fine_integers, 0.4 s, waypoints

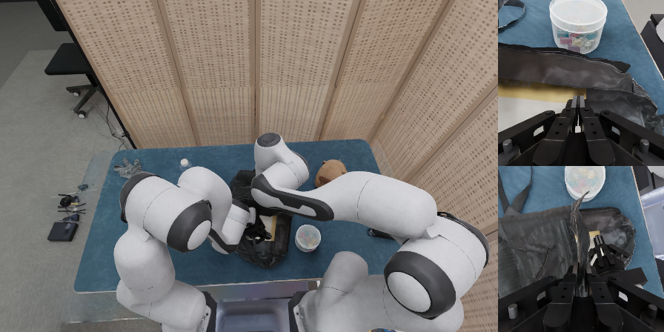R 345 -70 245, -8 -5 -100, -95 31 6, 7. L 279 -68 43, -10 -70 -71, -99 7 8, 1. Camera -115 -6 1145, 57 1 -82, 0 -100 -2
34545,-6989,24493,17956,-24603,-128,690,27921,-6791,4301,17021,-17667,6167,132

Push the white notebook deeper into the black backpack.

34486,-6991,24525,17971,-24558,-159,0,28895,-6815,3289,17159,-17716,6395,23
